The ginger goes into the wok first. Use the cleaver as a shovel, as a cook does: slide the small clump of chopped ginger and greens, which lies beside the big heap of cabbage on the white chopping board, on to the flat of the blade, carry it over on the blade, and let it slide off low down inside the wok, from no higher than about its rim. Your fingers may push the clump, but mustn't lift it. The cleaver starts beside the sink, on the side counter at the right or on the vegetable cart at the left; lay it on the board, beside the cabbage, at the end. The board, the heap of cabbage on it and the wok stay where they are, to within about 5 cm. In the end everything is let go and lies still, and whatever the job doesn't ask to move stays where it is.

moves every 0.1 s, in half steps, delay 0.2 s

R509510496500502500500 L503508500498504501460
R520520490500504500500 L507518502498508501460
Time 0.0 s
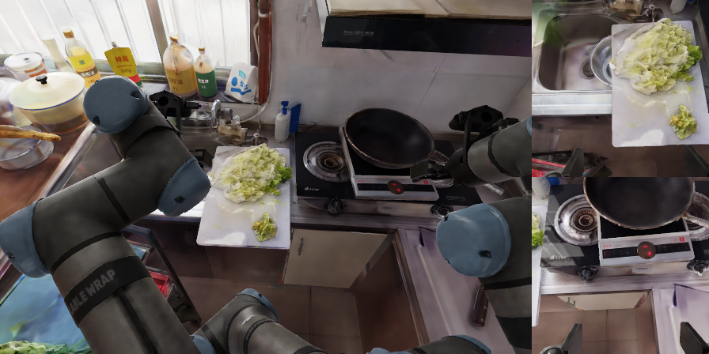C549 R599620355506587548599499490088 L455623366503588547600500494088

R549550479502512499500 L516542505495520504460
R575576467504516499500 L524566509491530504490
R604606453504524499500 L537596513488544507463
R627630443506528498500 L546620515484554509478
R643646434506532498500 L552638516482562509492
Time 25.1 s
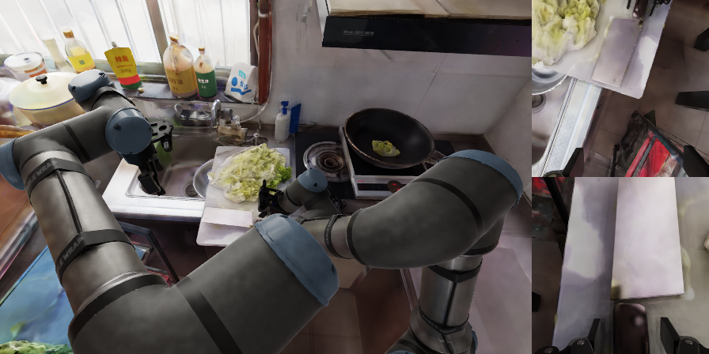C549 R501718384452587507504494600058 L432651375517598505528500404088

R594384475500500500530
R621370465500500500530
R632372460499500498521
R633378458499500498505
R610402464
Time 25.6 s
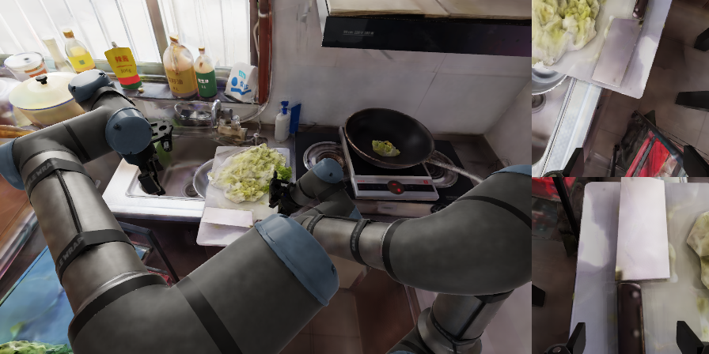C549 R513702381452587507504494600088 L432651375517598505528500404088

R586424471
R557450480
R533470488
R518484491
R509492496
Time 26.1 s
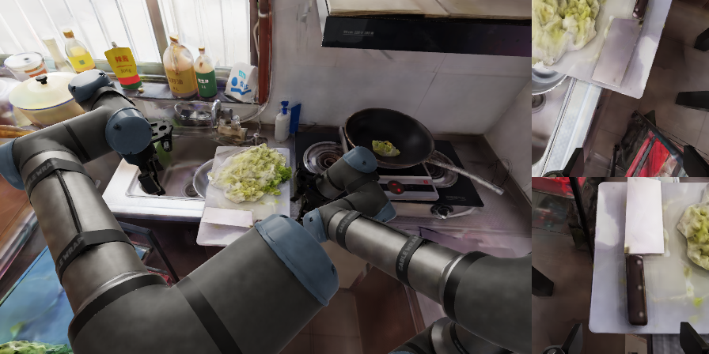C549 R527690377452588507504494600088 L432651375517598505528500404088

R503496498
hold
hold
hold
hold
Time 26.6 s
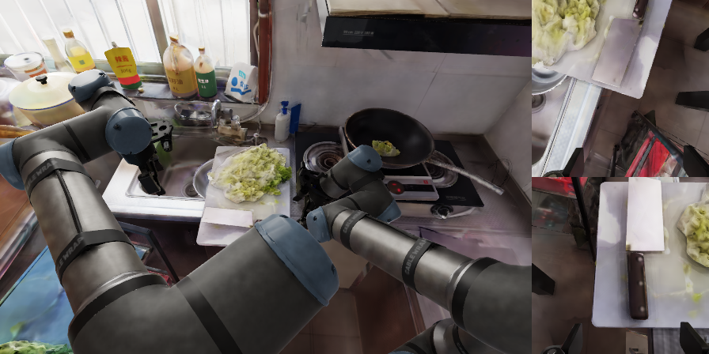C549 R527689376452588506504495600088 L432651375517598505528500404088

hold
hold
hold
hold
hold
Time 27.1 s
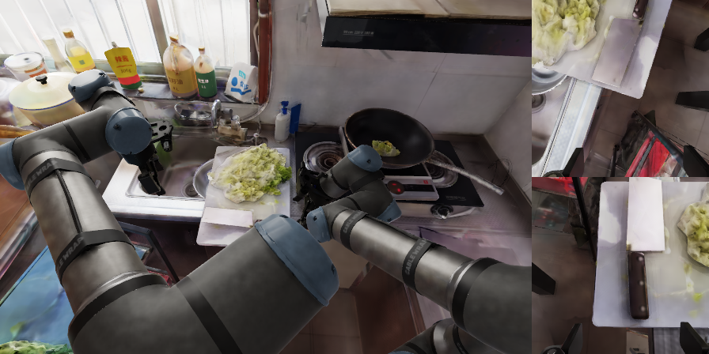C549 R527689376452588506504495600088 L432651375517598505528500404088

hold
hold
hold
hold
hold
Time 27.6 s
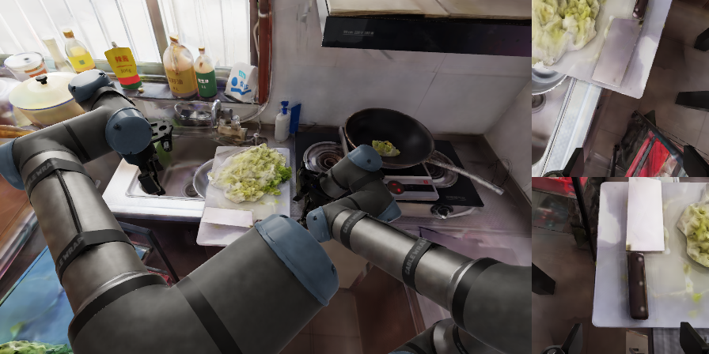C549 R527689377452588506504495600088 L432651375517598505528500404088

hold
hold
hold
hold
hold
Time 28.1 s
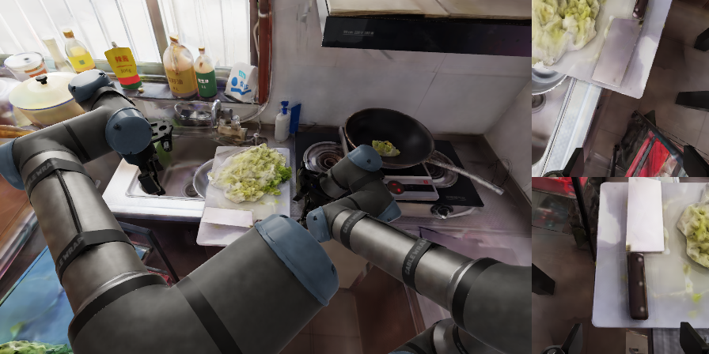C549 R527689377452588506504495600088 L432651375517598505528500404088

done
